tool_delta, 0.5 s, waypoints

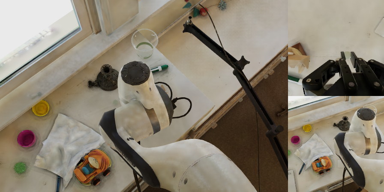R -35 962 307, -4 100 1, -72 -2 -69, 19. Camera 1228, 0 93 37, 100 0 0

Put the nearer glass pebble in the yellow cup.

R366625480503471502481
